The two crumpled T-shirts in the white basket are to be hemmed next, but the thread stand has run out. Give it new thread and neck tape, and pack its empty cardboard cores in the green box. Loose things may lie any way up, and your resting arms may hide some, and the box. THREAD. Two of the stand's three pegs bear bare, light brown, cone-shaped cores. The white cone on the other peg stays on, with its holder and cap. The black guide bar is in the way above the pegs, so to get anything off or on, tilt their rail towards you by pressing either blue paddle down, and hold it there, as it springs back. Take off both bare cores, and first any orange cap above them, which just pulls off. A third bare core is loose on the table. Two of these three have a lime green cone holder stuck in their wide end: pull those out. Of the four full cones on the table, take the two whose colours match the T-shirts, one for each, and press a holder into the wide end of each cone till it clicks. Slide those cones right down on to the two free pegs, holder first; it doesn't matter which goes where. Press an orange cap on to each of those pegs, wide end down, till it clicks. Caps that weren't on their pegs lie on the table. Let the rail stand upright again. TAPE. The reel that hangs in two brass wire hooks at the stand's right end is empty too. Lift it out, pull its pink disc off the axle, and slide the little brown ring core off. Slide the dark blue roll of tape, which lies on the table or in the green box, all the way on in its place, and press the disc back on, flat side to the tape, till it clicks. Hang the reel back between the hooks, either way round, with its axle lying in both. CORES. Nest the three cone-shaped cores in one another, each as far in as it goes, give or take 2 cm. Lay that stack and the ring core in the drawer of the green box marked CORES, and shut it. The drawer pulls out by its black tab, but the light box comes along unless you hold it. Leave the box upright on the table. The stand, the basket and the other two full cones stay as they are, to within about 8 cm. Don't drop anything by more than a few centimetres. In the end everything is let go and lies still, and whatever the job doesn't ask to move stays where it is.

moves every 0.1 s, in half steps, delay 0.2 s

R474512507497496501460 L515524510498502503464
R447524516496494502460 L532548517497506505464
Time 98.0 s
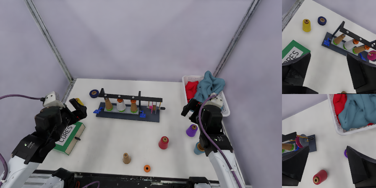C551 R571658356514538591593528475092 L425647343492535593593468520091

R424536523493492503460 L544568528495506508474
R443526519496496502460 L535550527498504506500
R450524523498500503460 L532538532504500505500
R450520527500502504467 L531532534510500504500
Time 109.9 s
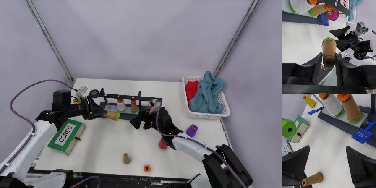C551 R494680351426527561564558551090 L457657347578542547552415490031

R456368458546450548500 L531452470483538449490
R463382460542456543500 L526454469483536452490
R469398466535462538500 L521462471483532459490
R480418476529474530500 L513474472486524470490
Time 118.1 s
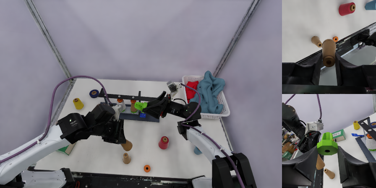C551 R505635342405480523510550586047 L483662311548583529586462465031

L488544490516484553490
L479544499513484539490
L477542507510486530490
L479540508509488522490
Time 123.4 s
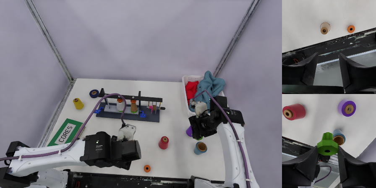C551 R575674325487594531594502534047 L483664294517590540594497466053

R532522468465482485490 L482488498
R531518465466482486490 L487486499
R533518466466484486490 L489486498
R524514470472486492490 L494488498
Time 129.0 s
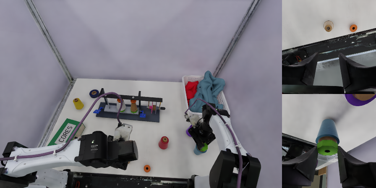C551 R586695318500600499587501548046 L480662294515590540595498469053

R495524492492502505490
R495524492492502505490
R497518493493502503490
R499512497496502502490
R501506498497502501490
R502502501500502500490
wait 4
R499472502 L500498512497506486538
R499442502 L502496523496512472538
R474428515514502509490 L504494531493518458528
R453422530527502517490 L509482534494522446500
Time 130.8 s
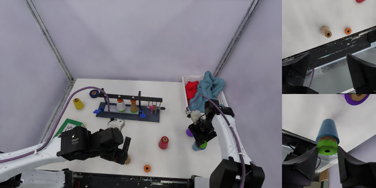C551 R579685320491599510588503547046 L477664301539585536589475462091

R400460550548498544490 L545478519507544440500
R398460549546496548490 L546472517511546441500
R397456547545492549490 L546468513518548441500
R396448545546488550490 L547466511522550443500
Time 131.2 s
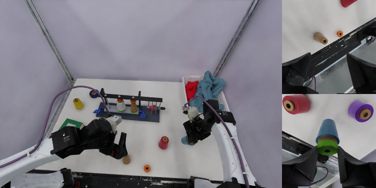C551 R566680324474592529587509548046 L479666306560575529577457452091

R395440543545484552490 L547466508526552443500
R395436540546480555490 L544464509530552445500
R396432538546478555490 L542464508534552446500
R395430536546478555490 L538460507537552445500
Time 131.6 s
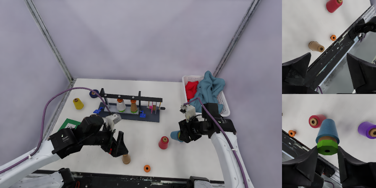C551 R554675326455579541582519554046 L482668309577559522558447438091

R394426533546476555490 L535456508541550446500
R394420533548476556490 L531454508543550447500
R398422523546472555490 L529454506546548449500
R402424514546468555490 L526458507547548452500
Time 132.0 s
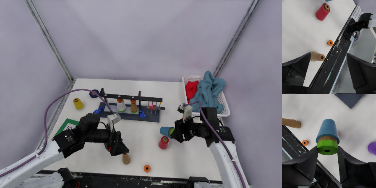C551 R539670328434558547571529564046 L486668313591539512533448421091

R411430496544462554490 L522462509549544455500
R416434483544456551490 L520462510551544456500
R426440468541452547490 L515460510554542456500
R435442461539450543490 L512462507553538460500
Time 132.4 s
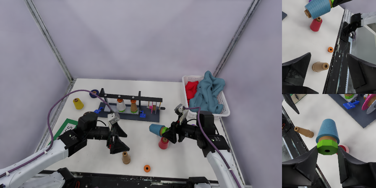C551 R530667326420539545558534574046 L488667316597524504515457411091

R449446465535458534490 L506464502545532467500
R456448468531460529490 L504464498542528470500
R461452468530464524490 L499468497538524474500
R464458470528466523490 L498478496533522478500
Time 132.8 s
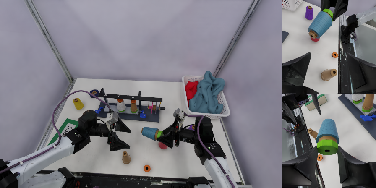C551 R523665321409522535540535584046 L491665319599511496499473404091

R470464472526472519490 L498482496528520482500
R474466474524474518490 L496484495524518484500
R478466479522478514490 L496486495520516487500
R481466486520482510490 L494488498524518484500
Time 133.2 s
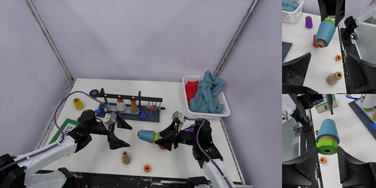C551 R520664317404513526529534590046 L491663321599504490491484402091

R486468491519486507490 L496490502529520480500
R490472494516490505490 L495492504532520480500
R492476495516490505490 L494490498527518484500
R492478495514492504490 L492484490519514488500
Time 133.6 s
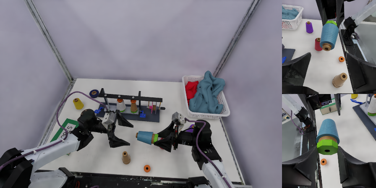C551 R519663316403509522524532592046 L492663323599499486486493401091

R492480497512492503490 L491482485513510491500
R494486498509494501490 L490488486508508495500
R497490501506498502490 L490494489504506498500
R499492502 L490498489501506498500
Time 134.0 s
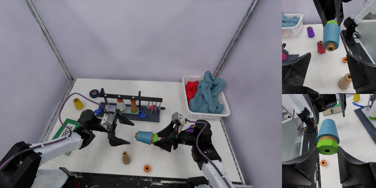C551 R518661315402507519520529594046 L493661324598496482482502402091

R501492503 L492498490
L494498491
L496496495
L498496499
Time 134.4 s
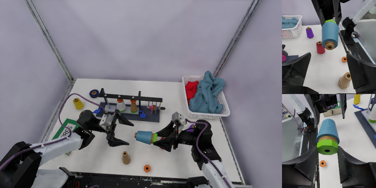C551 R518660315402506519519526594046 L492662322598495480480502402091

hold
hold
hold
hold
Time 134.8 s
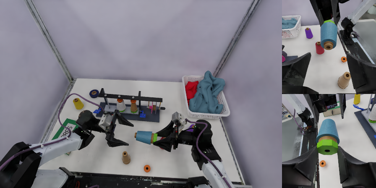C551 R518660315402506519519527594046 L491661322598495479479503402091

L527498495
L546498491500502500500
L560496488
L552496497
L547496511501496498500
L543496515504494498500
L545496512504494498500
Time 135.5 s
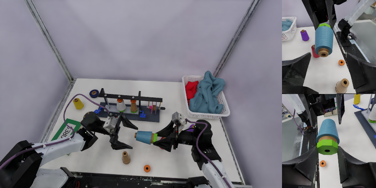C551 R518660315402506519519527594046 L497661318597495476476501403091

L543490511505496496500
L537486512508494495500
L536488513507494497500
L536488511508496495500
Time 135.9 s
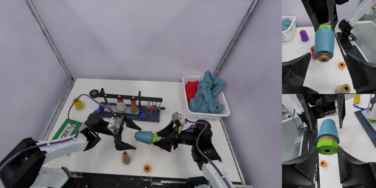C551 R518660315402506519520527594046 L501662318597495476476500403091

L536490511507496497500
L530494512504496498500
L526492512505496496500
L519490512507496497500
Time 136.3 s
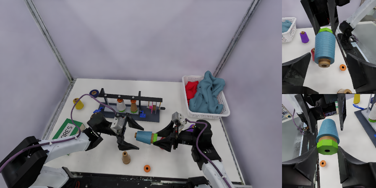C551 R518660315402506519520527594046 L504662318597495477477500403091

L519490512507496497500
L517488511507498497500
L517488511507498497500
L514492509505498496500
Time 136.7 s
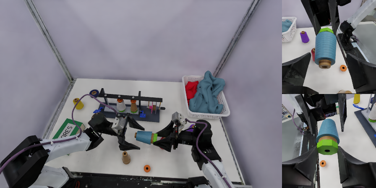C551 R518660315402506519520527594046 L505661318597494477477501403091

L508500505
L503504502
hold
hold
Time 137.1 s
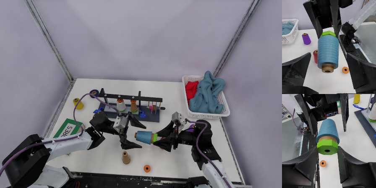C551 R518660315402506519520527594046 L507661319597494478478502402091

hold
hold
hold
hold
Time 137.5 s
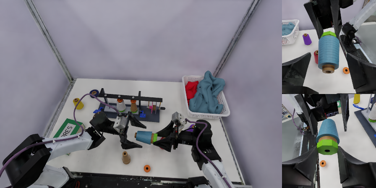C551 R518660315402506519520527594046 L507660319597493478478503402091

hold
L499504497
L498504499499500502460
L498504499499500502460
